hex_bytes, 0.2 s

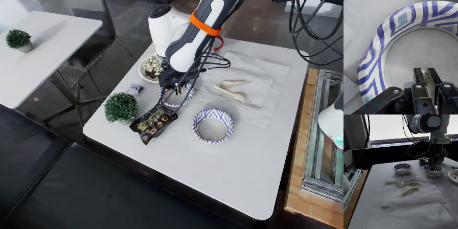R -69 632 551, 3 100 -1, -98 3 -19, 10. Camera 669, -12 82 56, 99 15 0

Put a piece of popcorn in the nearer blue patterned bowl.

7FE7FA81C80D7F3801DBD
